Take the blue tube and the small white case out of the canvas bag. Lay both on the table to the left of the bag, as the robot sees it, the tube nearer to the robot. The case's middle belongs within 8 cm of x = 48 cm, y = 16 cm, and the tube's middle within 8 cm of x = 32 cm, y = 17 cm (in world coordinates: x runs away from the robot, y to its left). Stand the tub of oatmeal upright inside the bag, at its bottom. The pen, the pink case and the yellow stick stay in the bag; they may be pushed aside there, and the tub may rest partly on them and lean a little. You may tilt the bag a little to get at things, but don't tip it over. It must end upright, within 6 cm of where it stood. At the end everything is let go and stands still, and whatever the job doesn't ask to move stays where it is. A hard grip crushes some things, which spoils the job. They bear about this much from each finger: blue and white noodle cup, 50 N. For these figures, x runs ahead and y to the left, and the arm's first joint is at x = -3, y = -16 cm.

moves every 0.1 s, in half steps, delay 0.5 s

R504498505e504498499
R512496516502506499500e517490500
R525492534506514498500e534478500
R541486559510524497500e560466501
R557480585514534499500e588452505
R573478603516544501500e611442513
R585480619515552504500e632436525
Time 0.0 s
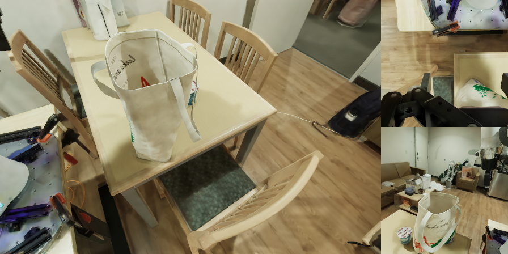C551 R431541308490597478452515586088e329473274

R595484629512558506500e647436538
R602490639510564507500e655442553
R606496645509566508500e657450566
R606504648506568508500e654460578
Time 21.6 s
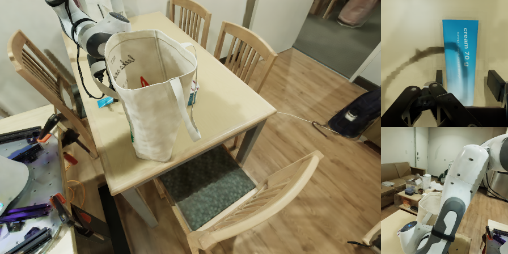C551 R410647409467594489453493588060e407491351

R500494497
R500494497
R502496499
R502496499
R502496499
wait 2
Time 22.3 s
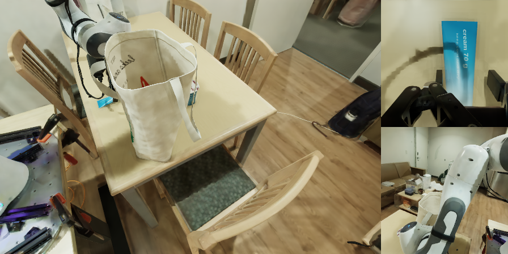C551 R410647409466594489453493588060e407491351

hold
R500502497
R500502497
hold
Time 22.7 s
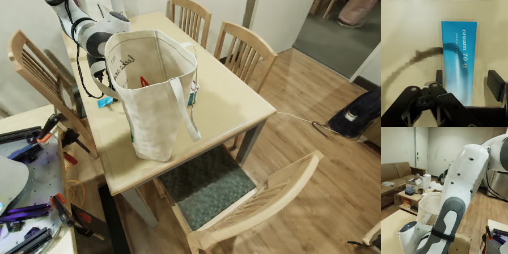C551 R410647409466593489453493588060e407491351

hold
hold
hold
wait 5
R511478502501492484500
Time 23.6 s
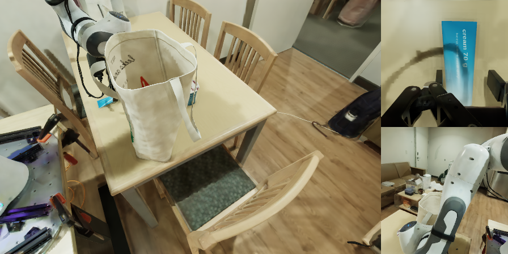C551 R410647409466594489453494588060e407491351

R520454503502484472500
R526434505501476457500
R525422507503474450500
R526414505505472449500
R528412502506472451500
R533414498505472452500
R538416497505472452500
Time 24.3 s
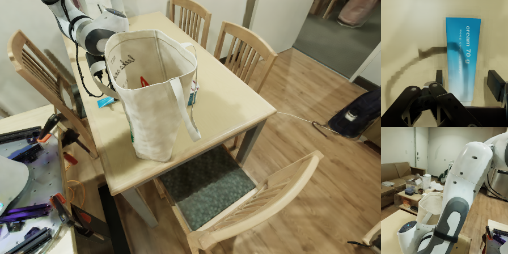C551 R412644409474596487449498586060e403489350

R538416497506470454500
R534418500507470455500
R534418500507468455500
R534416500508468457500
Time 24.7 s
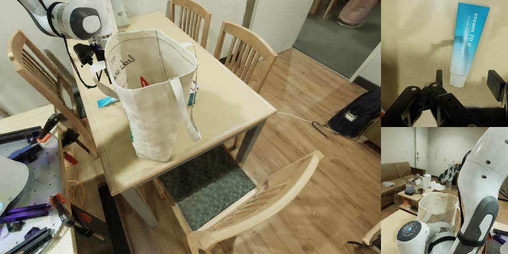C551 R416632411501599486439512578060e390480347

R537414500508466460500
R539412499508466460500
R543408498508464460500
R546406496506462461500
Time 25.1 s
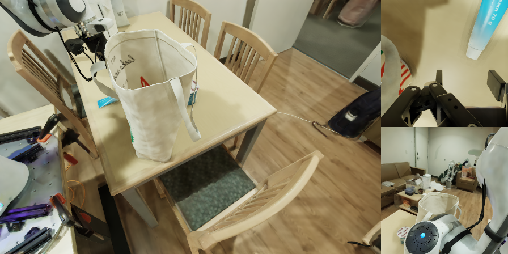C551 R423619411528595489433528569060e381473341

R549400496507462462500
R555396497507460462500
R560392498507458465500
R565390497508456467500
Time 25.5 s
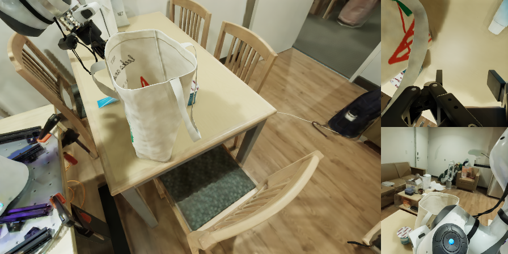C551 R430607412550587499430541559060e377468333

R572386497508452470500
R578384495507452472500
R587384491505448479500
R592384487503446483500
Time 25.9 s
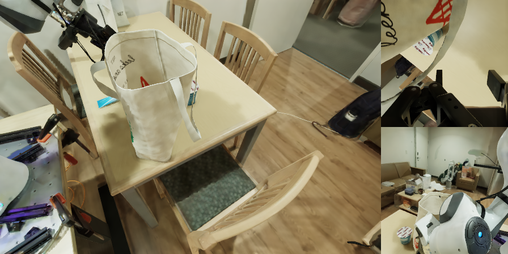C551 R437594413564576512430552549060e378464325

R599388477497444485500
R607388474491444484500
R598408468485450486500
R587428466480456490500
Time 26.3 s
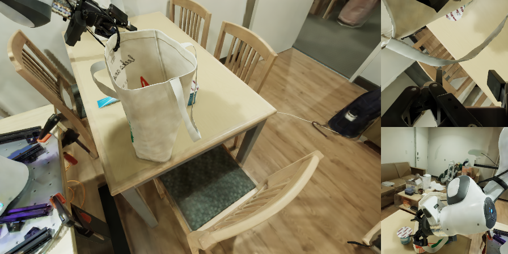C551 R449578413572562530431563536060e381460312

R576446464477460489500
R553464478479468491500
R550476471475472493500
R550484463472474496500
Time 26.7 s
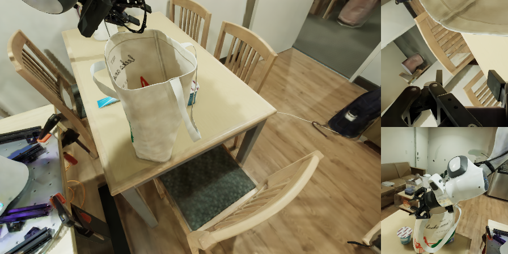C551 R466559409565556551428567518060e385459298

R557488449469472495500
R548488460474478495500
R542488452470478492500
R537492443466478490500
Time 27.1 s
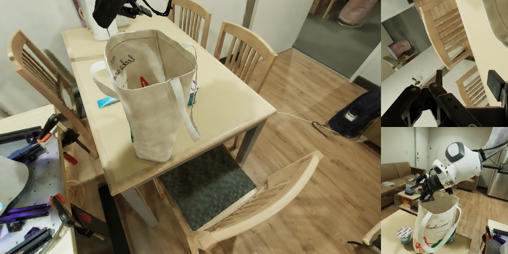C551 R477550402558557558429571501060e388459295

R541494428463478490500
R533492444467482489500
R529494439467482489500e478498558
R526498434465482489500e474498566
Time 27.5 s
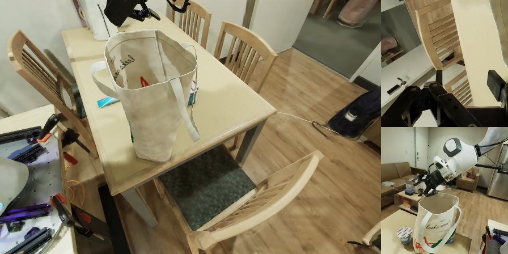C551 R484550394552563557429569488060e392460295

R530506419460484490500
R526508431465488493500
R517518438464488494500
R511532440461488494500
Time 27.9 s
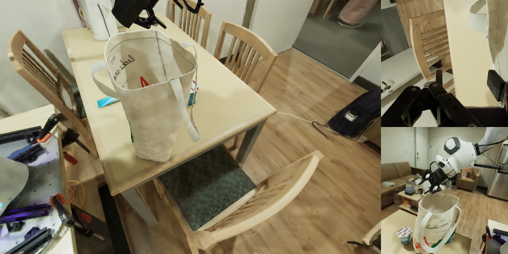C551 R489551385549569553430568476060e394461296

R508542437458488494500
R495560449458492496500
R482576461457496499500
R471588474458498501500
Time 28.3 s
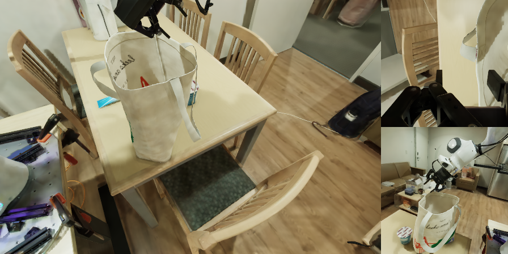C551 R492553373548575546434565463060e391460301

R477574482464498502500
R476576491467500502500
R478580494468504501500
R476590491467506502500
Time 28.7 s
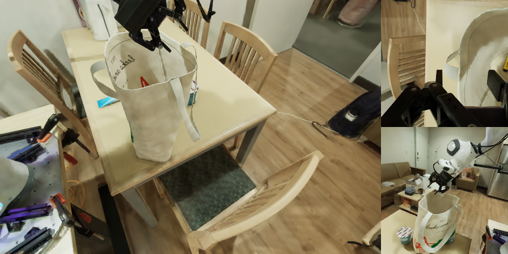C551 R492559365548580535436560453060e390461308

R484576492471504501500
R487580489472502503500
R491586487474502505500
R492586486475502506500
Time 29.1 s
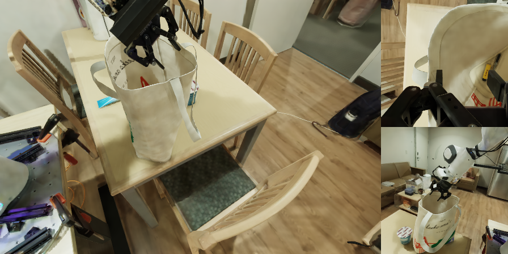C551 R487570363547585524435551444060e387463320

R494592482477498509500
R495598484477496512500
R498596484478492514500
R502592486481490514500
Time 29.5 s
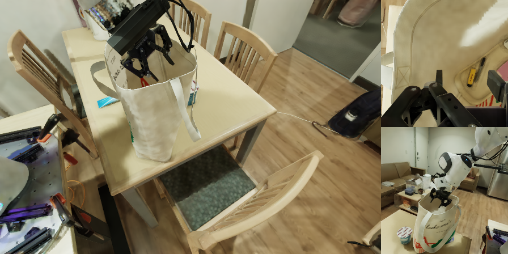C551 R482581363546588513433544440060e384468331

R505586489481488514500
R504582492483488515500
R502582493483488515500
R500584493483486517500
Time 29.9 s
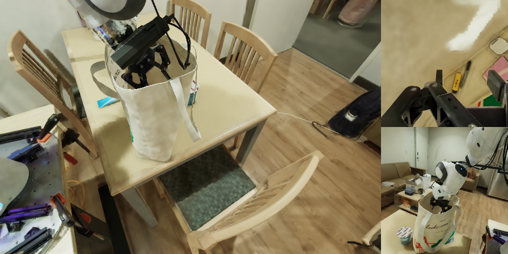C551 R479594361542591504431535437060e386473340

R496586488481482519500
R494586482480476520500
R491594474477470522500e571558522
R489600471476466525500e574564520
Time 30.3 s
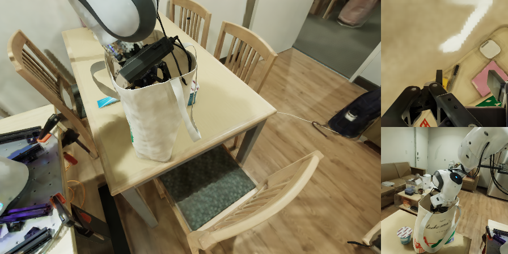C551 R478605359537593499431527433060e391479346

R493576478483474520500
R495570476482478516500
R493566478482482513500
R490564480481482511500
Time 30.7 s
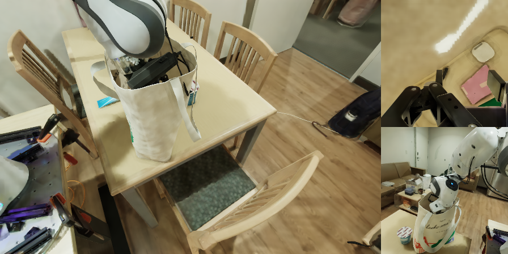C551 R477616357533594494434518427060e397485351

R493558483483484510500
R493554483484486509500
R495548484484488509500
R494542485486490508500
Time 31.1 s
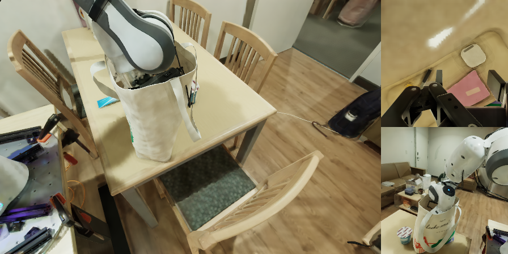C551 R476626353527596489441508420060e403491353

R495538486489490508500
R492536489489490508500
R491532492490492507500
R490532490489492508500
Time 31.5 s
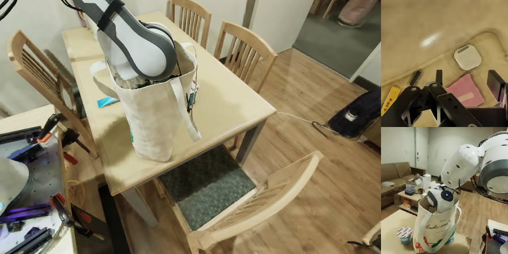C551 R474633351526595484444502417060e404496357

R490532490489492508500
R490530490490492507500
R491526492492494509500
R491520494493494508500
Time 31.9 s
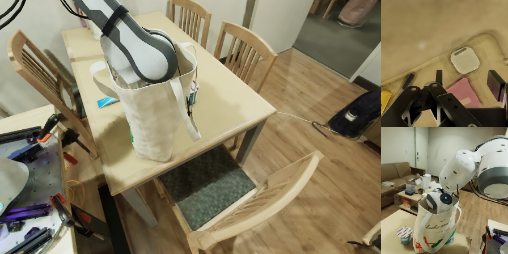C551 R474636350526595481445499417060e404500359

R492518496493496508500
R490516497494496509500
R489516495494496509500
R492516496495496506500
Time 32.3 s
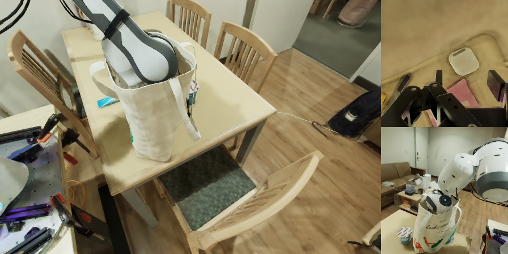C551 R474638349526594479446497416060e404502360

R496512495
R499508496
hold
hold
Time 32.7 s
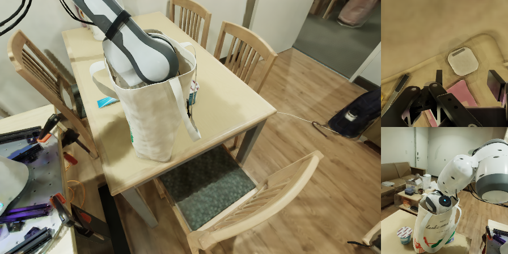C551 R474639349525594478447495415060e404503361

R503496500
R501496502
R498496504
R498496504
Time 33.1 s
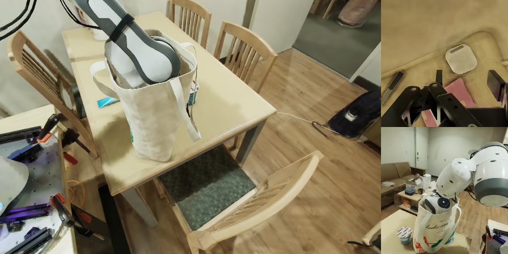C551 R473641348524594477449492414060e404505362

R497496502
R497496502
R497496502
R497496502
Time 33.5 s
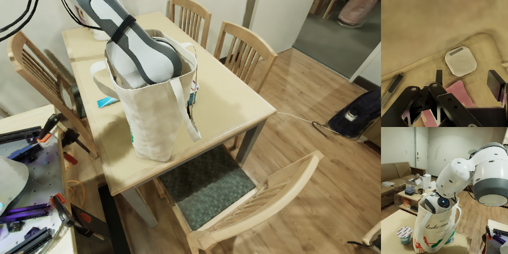C551 R473641348523594477448492415060e405506361

R506506498497494500500
R513516491492488499500
R514516492492486499500
R517526490493486498500
R517532490493484498500
R519534489493484498500
R518534487494486499500
R521534487494486499500
R522532486494486499500
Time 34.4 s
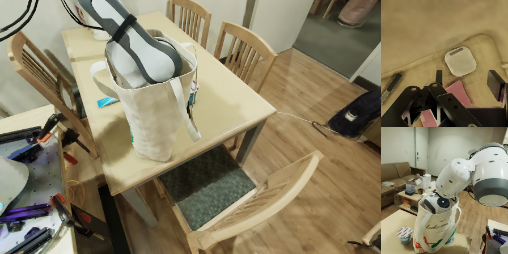C551 R473641347524594476451490413060e405506362

R522532486494486499500
R519526489494488499500
R516522491494490499500
R514518492496492498500
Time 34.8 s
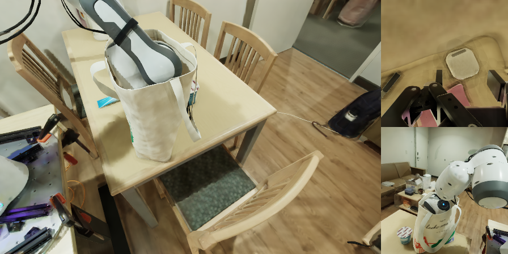C551 R474644347526594475455489411060e405508362

R512516493497494500500
R511514492497494500500
R511512492497494500500
R510512493
